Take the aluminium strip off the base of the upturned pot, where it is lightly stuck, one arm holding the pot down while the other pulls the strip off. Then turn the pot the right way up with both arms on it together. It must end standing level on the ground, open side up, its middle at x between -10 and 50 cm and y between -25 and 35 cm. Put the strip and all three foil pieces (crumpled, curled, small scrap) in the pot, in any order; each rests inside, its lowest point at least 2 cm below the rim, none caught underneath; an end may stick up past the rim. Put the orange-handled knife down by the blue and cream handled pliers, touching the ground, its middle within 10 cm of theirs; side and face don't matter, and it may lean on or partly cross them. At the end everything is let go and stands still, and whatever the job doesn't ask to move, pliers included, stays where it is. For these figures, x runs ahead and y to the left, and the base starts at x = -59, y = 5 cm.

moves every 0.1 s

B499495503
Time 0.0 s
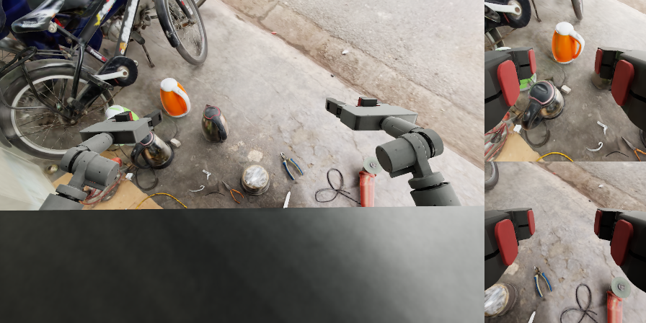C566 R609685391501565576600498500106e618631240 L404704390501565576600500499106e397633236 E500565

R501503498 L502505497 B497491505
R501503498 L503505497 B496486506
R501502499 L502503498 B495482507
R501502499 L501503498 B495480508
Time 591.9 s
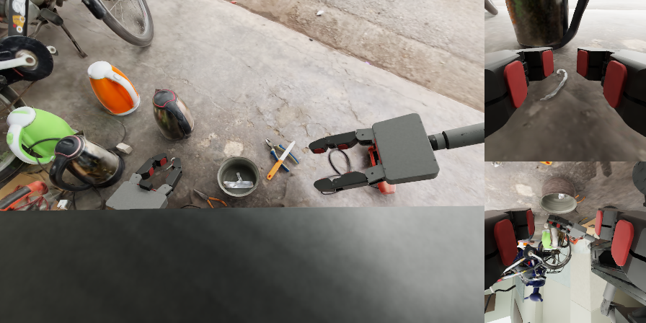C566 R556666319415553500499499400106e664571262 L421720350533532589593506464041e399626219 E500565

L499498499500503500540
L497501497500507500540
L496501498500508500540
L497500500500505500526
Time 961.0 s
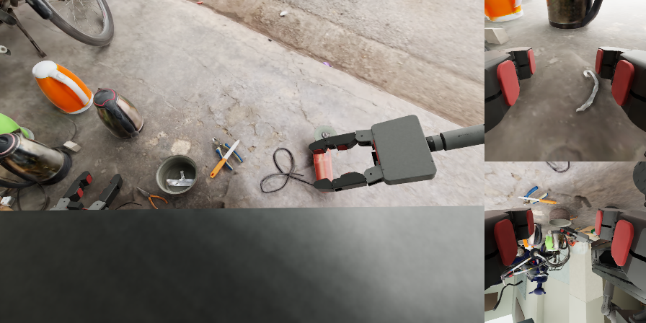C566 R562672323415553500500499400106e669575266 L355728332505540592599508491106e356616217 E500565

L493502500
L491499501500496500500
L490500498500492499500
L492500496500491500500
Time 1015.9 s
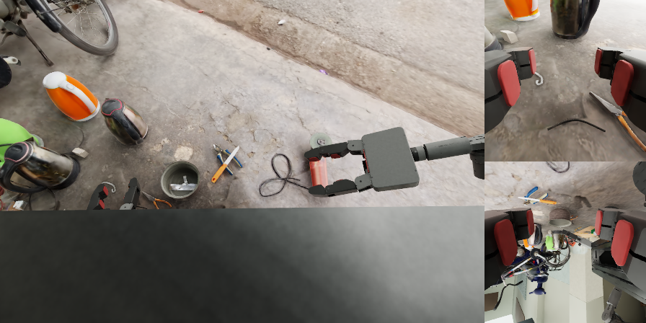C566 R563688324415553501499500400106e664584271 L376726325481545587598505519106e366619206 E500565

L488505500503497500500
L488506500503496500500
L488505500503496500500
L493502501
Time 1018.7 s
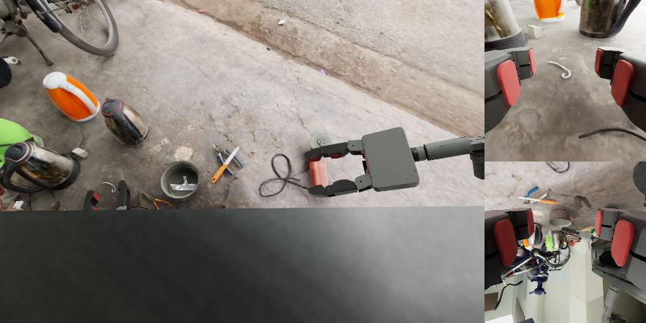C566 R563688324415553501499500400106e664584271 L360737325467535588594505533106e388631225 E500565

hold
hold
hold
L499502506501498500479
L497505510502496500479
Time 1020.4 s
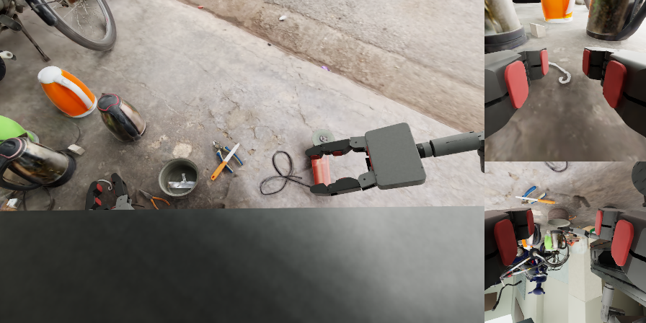C566 R562680317415553500499499400106e666580262 L357734328459531586591504541065e398632233 E500565

R500498500 L501504499
R500498500 L500504499501500500506
L500505499500500500516
L500504499
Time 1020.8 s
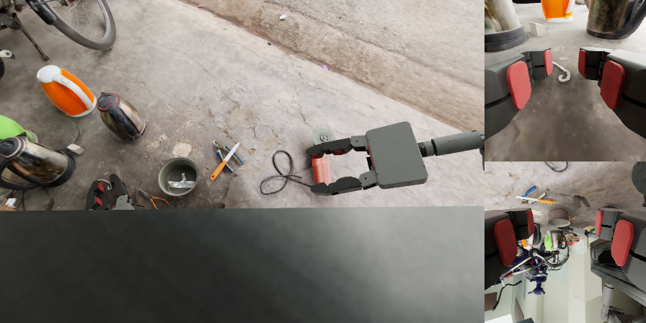C566 R562678321415553499501499400106e668579268 L358734329458530585590505543058e401632235 E500565

R500498500 L501504499500500500509
L501504499501500500508
L500504499
L500504499500500501514
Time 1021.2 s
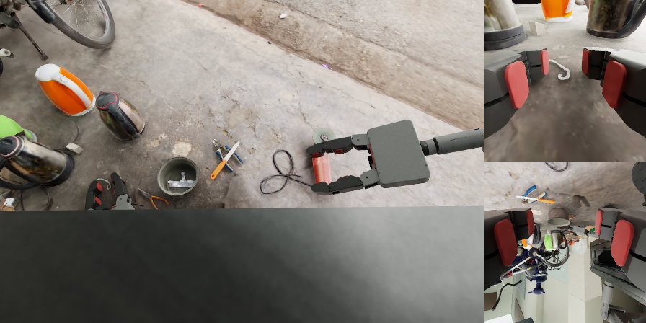C566 R562676321415553499501499400106e669578268 L358733329458530585590505543067e401632235 E500565

L501503499
R499498500 L501504498
L501504498501500500514
L500503499
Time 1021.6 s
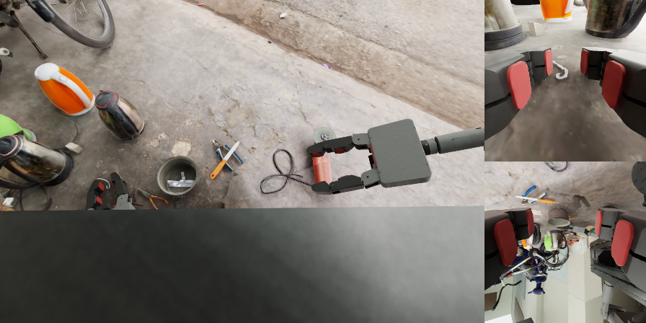C566 R560674322415553500500499400106e666576266 L356731333459529586591505541062e397630238 E500565

L500501500500500500508
L500501499
hold
L500501500500500500513
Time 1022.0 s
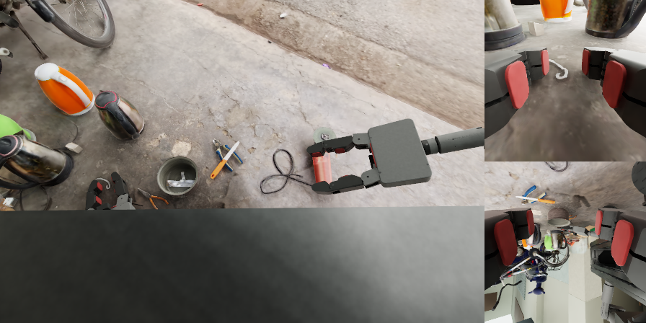C566 R560674322415553500499499400106e666576266 L356731333459529586591505541060e397630238 E500565

hold
L499500500500500500511
hold
hold
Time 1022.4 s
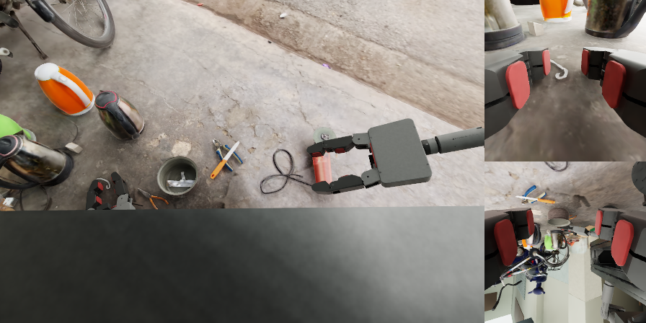C566 R560674322415553500499499400106e666576266 L356731333459529587591505541064e397630238 E500565

hold
hold
hold
hold
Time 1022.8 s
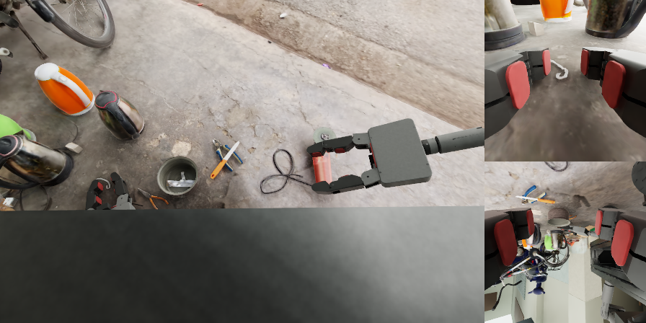C566 R560674322415553500499499400106e666576266 L356731333459529586591505542062e397630238 E500565

L500501500500500500506
hold
hold
hold
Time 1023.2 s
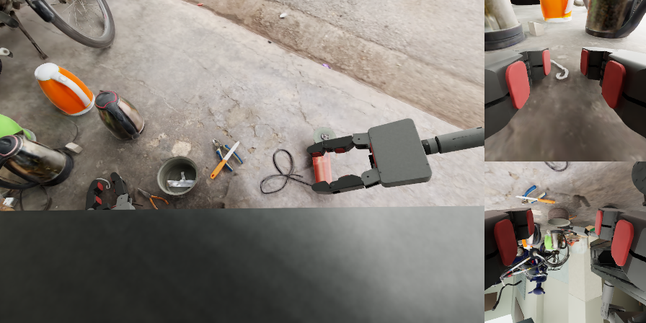C566 R560674322415553500499499400106e666576266 L356731333459529586591505542062e397630238 E500565

hold
hold
hold
hold
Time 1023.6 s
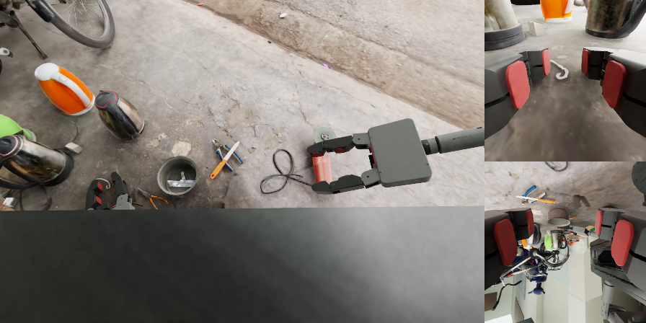C566 R560674322415553500499499400106e666576266 L356731333459529586591505542063e397630238 E500565

hold
hold
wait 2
L500501498
L501502497
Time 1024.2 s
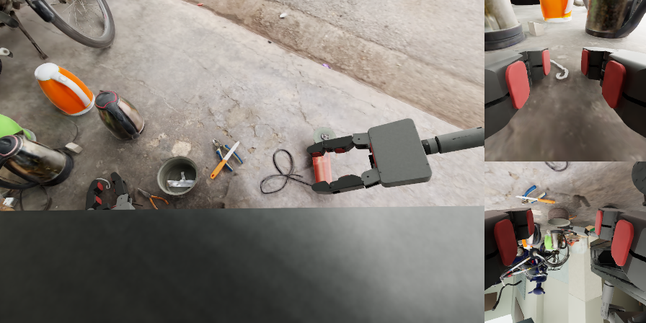C566 R560674322415553500499499400106e666576266 L356731333459529587591505541063e397630238 E500565

L501502496
L500502497
L500502496
L500502496
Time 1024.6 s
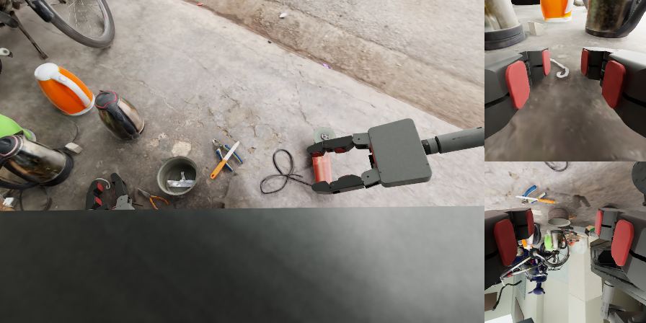C566 R560674322415553500499499400106e666576266 L356731332459529587591505541063e397630237 E500565

L500503495
L501503495
L501502497
L500502497
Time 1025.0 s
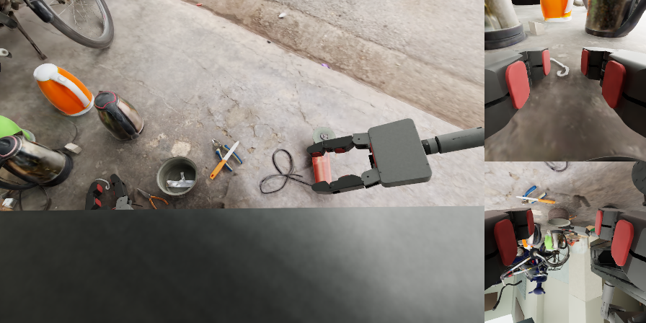C566 R560674322415553500499499400106e666576266 L356731331459529587591505541063e397631237 E500565

L501503496
L501503495
L500502495
L501503496
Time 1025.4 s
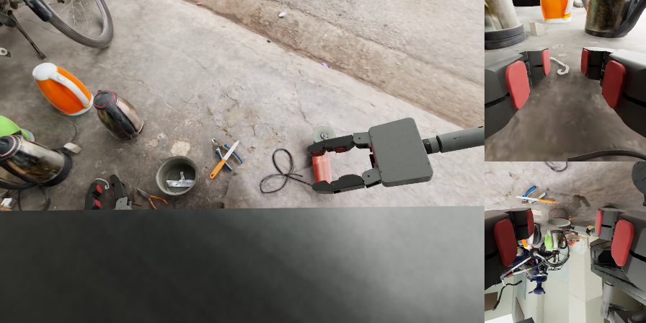C566 R560673322415553500499499400106e666575266 L356730330459528587591505541063e397631236 E500565

L500502497
L500502499
L500502499
L500502498
L500502499
L500502499
L500502498
L500502499
L499503499499500500491
L497503499499500500491
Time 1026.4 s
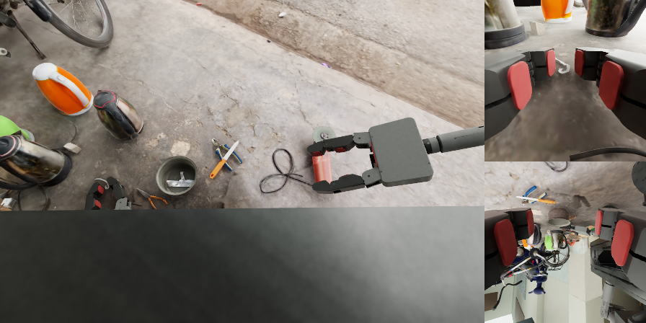C566 R560672322415553500499499400106e666575266 L356730329459528587591505542045e397631235 E500565

L496503499499500500509
L495506493
L500502497
L500501499
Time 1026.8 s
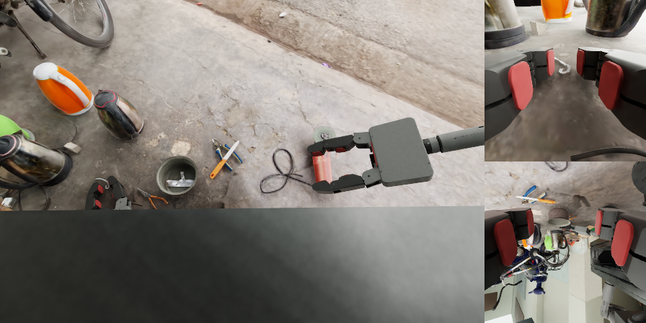C566 R560672322415553500499499400106e666575266 L356730330459528587591505541050e396631235 E500565

L500502499
L500502498e503501504
L500502498e506501508
L497502497e512500505
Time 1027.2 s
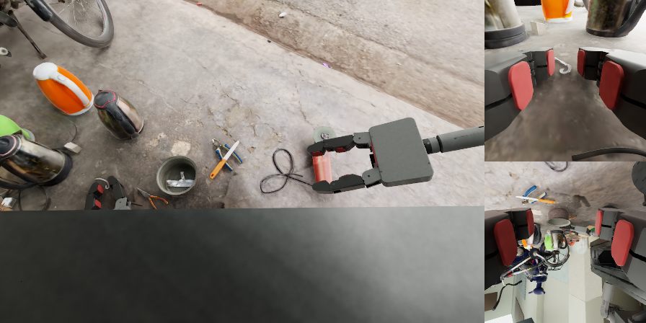C566 R560672322415553500499499400106e666575266 L356730330459528587591505541051e393631236 E500565

L496502498e516500499
L498502498e519500495
L499502499e520500493
L499502499e521500492
